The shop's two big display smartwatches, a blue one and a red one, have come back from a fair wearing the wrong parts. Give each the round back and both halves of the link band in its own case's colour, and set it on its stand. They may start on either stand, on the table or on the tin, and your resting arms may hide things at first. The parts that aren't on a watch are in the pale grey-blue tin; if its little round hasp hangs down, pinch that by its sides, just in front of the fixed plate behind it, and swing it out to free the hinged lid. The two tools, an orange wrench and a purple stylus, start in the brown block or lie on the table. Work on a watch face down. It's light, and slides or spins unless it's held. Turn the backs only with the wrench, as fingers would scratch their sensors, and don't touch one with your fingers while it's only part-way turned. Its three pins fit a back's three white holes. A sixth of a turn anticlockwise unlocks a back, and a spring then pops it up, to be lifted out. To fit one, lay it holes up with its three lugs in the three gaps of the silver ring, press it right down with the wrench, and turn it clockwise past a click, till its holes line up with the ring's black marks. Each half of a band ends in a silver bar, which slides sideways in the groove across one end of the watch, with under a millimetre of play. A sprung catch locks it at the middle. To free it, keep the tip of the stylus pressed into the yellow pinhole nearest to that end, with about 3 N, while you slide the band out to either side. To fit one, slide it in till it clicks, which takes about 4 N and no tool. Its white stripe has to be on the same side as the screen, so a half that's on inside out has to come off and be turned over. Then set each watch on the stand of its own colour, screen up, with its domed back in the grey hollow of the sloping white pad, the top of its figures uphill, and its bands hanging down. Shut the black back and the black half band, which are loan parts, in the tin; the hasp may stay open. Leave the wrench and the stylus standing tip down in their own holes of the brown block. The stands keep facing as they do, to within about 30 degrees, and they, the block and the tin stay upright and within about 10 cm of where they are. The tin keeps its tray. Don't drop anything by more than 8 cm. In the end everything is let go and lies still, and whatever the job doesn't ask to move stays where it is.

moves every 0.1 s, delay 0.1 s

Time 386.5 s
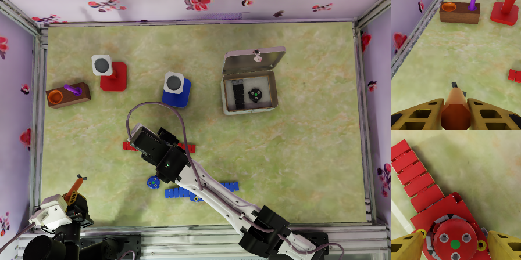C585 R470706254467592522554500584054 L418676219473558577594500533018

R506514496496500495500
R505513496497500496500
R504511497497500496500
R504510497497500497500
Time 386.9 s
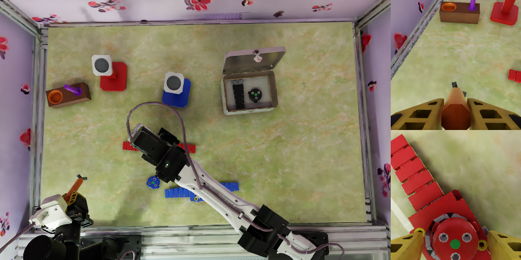C585 R471707253468592521554500584054 L418676219473558577594500533018

R503507498498500497500
R502503498
hold
hold
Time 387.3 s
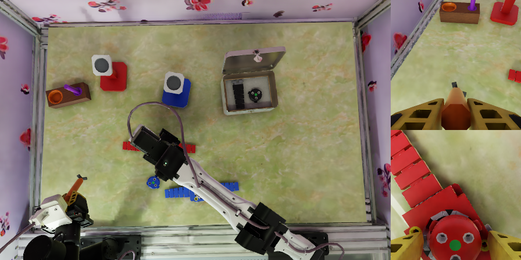C585 R472710253471594519554500584054 L418676219473558577594500533018

hold
hold
R499499500500500501473
R499499500500500501473
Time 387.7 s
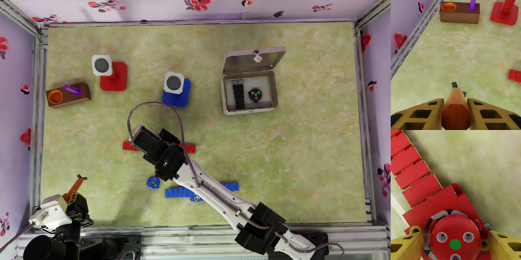C585 R472710253471594519554500584048 L418676219473558577594500533018

R499499500500500501486
R499499500500500501486
R499499500500500501486
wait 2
R498499497
R497499495500499500490
R497499494
R497499493
R496499492
R496499492
R497499492
R497499492
R497499492
R497499493
R499499495
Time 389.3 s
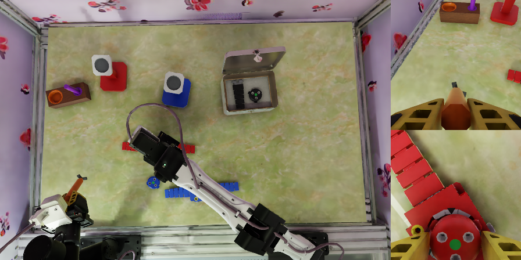C585 R471710251471594519553499584042 L418676219473558577594500533018

R501498498
R502498500
R502498500
R502498500
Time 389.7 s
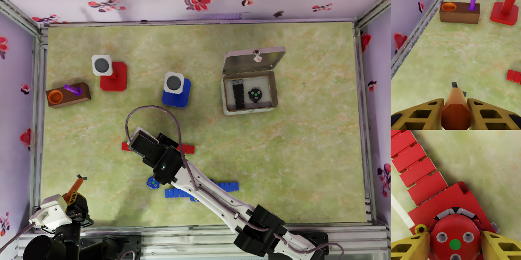C585 R471710251471594519553499585042 L418676219473558577594500533018

R502498500
R502498500
R502498500
R502498500
R502498500
R502498500
R502499500
R502501500
R501502500
R501504500499499499490
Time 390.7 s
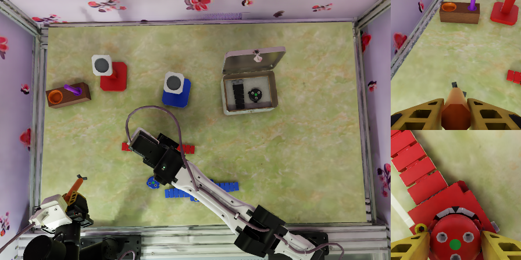C585 R471710250471594519553499585042 L418676219473558577594500533018

R500504501
R500503500
R499503500
R499503500
R499503500
R498503500
R498503501
R498503501
R498503502
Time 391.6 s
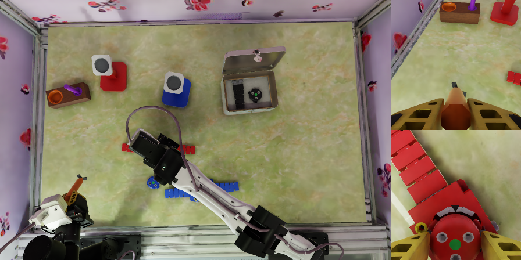C585 R471710250472594517553500585042 L418676219473558577594500533018

R498504503
R498505503
R499505502
R499505502
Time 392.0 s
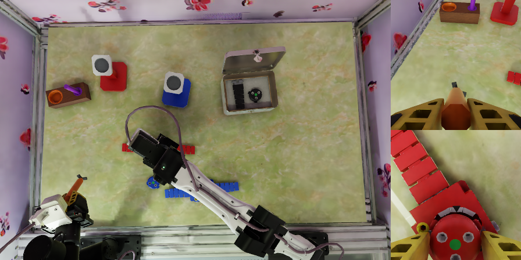C585 R471710250472594517552500585042 L418676219473558577594500533018

R499502502
R499502502
R500502505
R502502507501502501490
R502502507
R502502507
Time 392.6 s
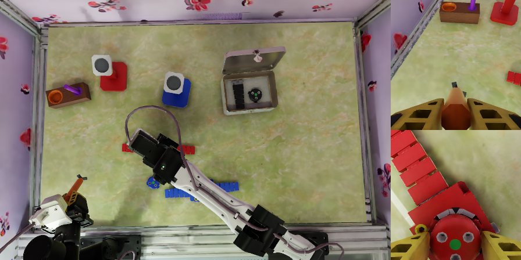C585 R471710250472594517552500585042 L418676219473558577594500533018

R502503506
R502504505
R502504505
R502505505
R502505505
R502505505
R503505505
R503505505
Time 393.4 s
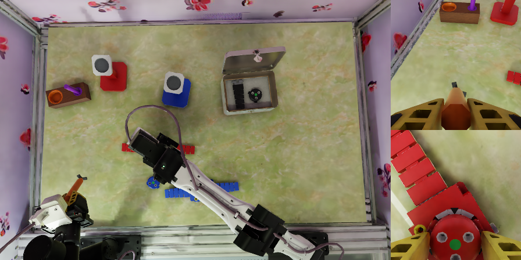C585 R471710250471594518552500585042 L418676219473558577594500533018

R503505504
R503505502
R504505500
R504505498
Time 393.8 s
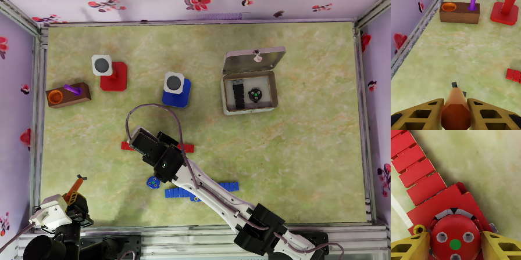C585 R470710252470593519553500585042 L418676219473558577594500533018

R504505498
R505505497498500497490
R505505497498500497490
R505505497498500497490
R505505497498500497490
R505505497498500497514
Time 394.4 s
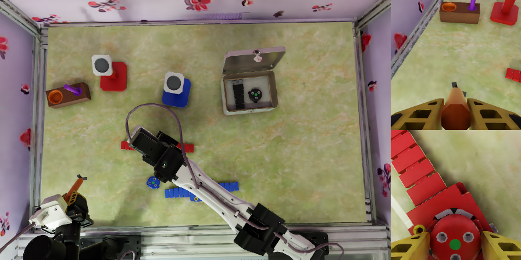C585 R470710252469593519553500585042 L418676219473558577594500533018

R505505497498500497513
R504504497499500498510
R504504498
R504504498
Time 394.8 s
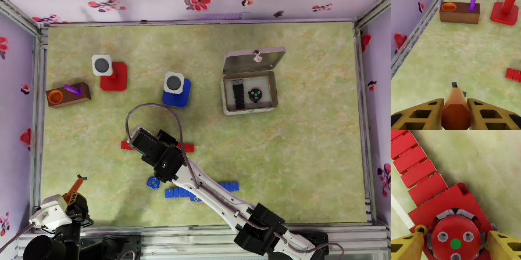C585 R470710252469593519553501585054 L418676219473558577594500533018

R504504498
R504504498
R504504498
R502497499500500499500
R501491501501500501500
R500485501502500502500
R499479502503500504500
R499479502503500503500
R499479502503500503500
R499479502502500503500
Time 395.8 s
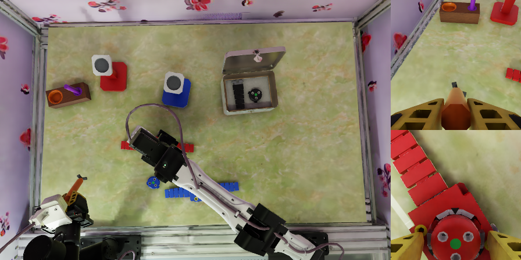C585 R470710252469593519553500585054 L418676219473558577594500533018

R499479502502500503500
R499479502502500503500
R499479502502500503500
R499480502502500503500
R499480502502500503500
R497480502503500504500
R493481502503500504500
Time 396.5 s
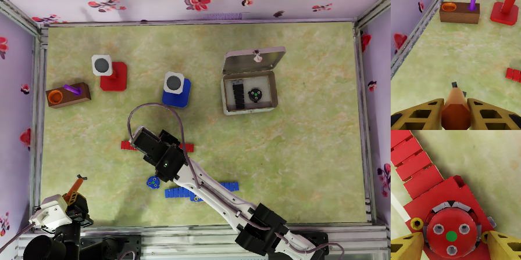C585 R472710252471594518554501584054 L418676219473558577594500533018

R490481503504500505500
R489484504504500505500
R489486503504500505500
R490489504503500504500
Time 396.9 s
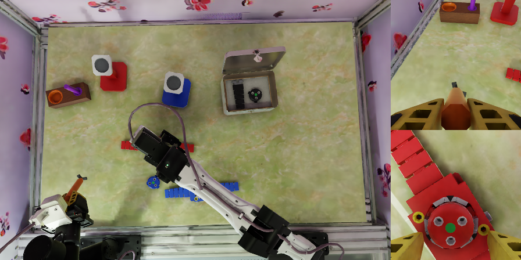C585 R473708252470594518554500584054 L418676219473558577594500533018

R491492504503500504500
R492495504502500503500
R493497503502500503500
R495498502
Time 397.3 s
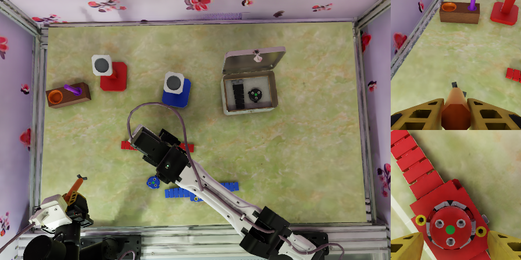C585 R472706253468593520554500584054 L418676219473558577594500533018

R496500501
R498501499
R500501498
R500502498
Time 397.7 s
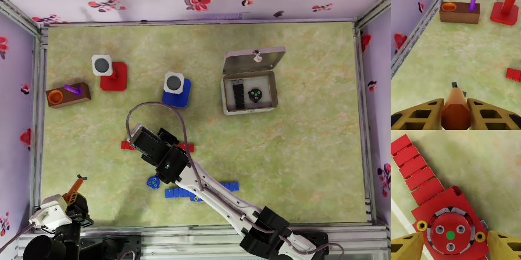C585 R470705253467592521554500584054 L418676219473558577594500533018

R501502498
R501502498
R501502498
R502502499
R502502499
R502502499
R502502499
R499498501500497502500 L512499508497505500490
R496493504502493505500 L525497516495509500490
R492488506503490509500 L534495522493512500490
R493489506503491508500 L519492516497505501490
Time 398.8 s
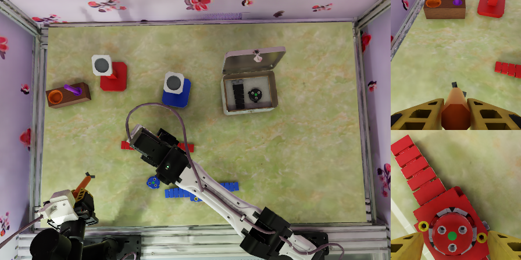C585 R470705253465591522552500585054 L425677222483563576598500521018

R499491504503490510500 L515490516499501501490
R506496503503489510500 L517489519499501501490
R512498501503488511500 L529488525498506501490
R505495504504489511500 L521488522500503501490
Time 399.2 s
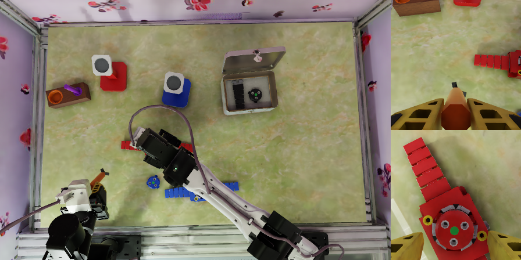C585 R472704252458588521546501589054 L434677226492569572600502510018

R502492504505488513500 L520488522501502500490
R500492503505487514500 L523487523501504500490
R504493501505486514500 L532486527500507499490
R502493503505489512500 L525488523501505499490
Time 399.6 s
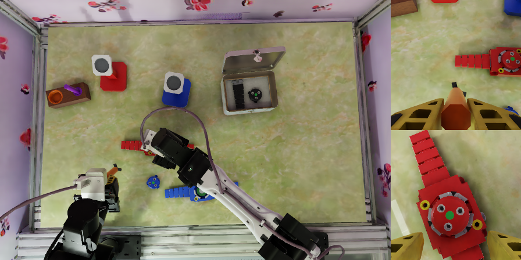C585 R476704251449584519539503592054 L444677232498574567600503500018

R502492504505488513500 L526490522500505499490
R502492502506487514500 L529490521500507499490
R505493500506485515500 L537488525499510498490
R503492502505488512500 L528491520500507498490
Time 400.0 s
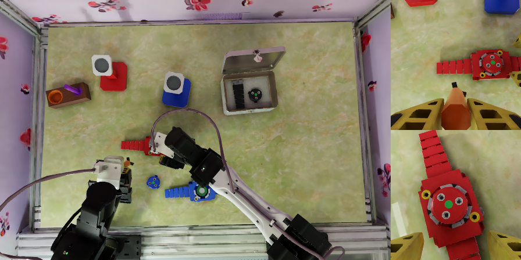C585 R479704251440578517531503595054 L453677238503578563599504490018

R501491502505487513500 L530492519498508498490
R502490501506486514500 L534493519497510498490
R506492498505486514500 L538493520496512498490
R504493500505488512500 L530497513496510498490
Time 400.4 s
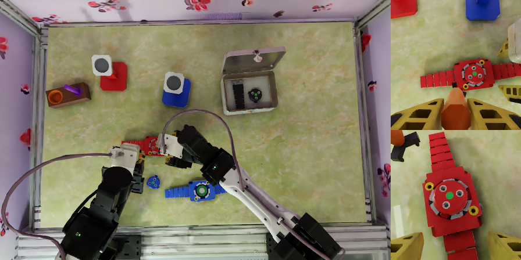C585 R482704251432572513523503597054 L463675245509580559598502482018

R505494500506487513500 L520503511497508498490
R506495499506486514500 L514507511497507499490
R509498499506486514500 L512509513497506499490
R504496501505488512500 L509504512499505499490
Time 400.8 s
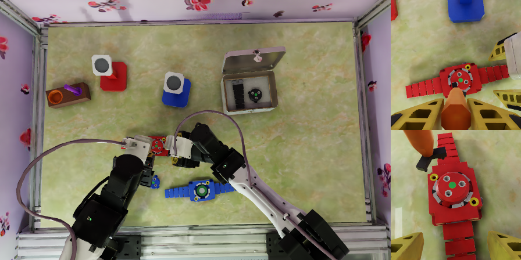C585 R486704250425566510515502599054 L469677248514583554597501475018

R497496500504490510500 L507498509501503498490
R491499498504491508500 L504495507503502498490
R492505497502493506500 L502495506503502498490
R493511496501493504500 L502496505502501498490
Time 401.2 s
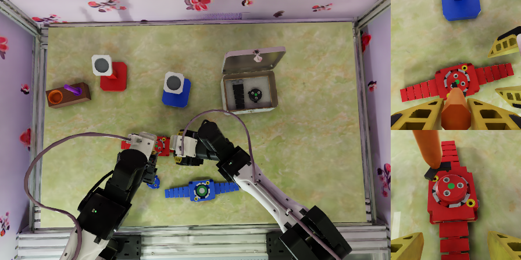C585 R486703251420560508510499600054 L470679249515584553596500472018

R495516495499494503500 L501497504
R495521495499494502500 L500497503
R496524494498494501500 L500498503
R497525494497494500500 L500498503
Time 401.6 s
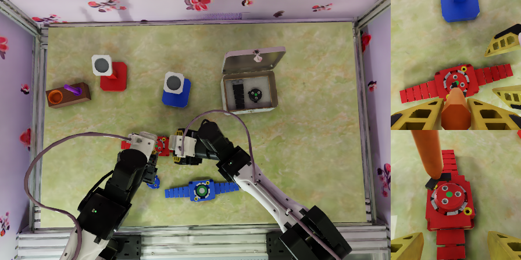C585 R485701252418557509509496600054 L470679249515583553596500472018

R498525493496495499500 L500498503
R498523493497495500500 L500498503
R498522493497495500500 L500498503
R498522493497495500500 L500498503
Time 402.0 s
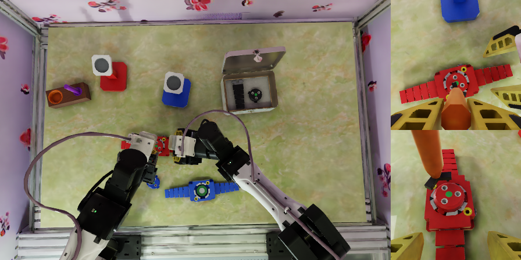C585 R485702252418556509508496600054 L470679250516583553596500472018

R499521493496496499500 L500499502
R500514495497497499500
R500505497
hold
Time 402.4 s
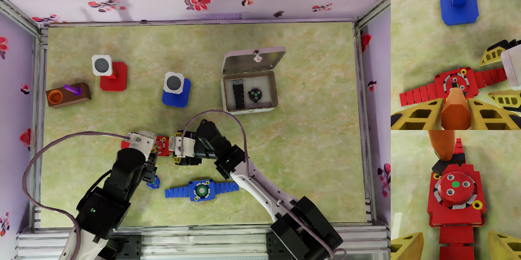C585 R485708250418557504505499600054 L470678250517583554596499472018

hold
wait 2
R500504502 L500502500
R499508503499500499500 L501503502500501501490
R498511504 L501505503
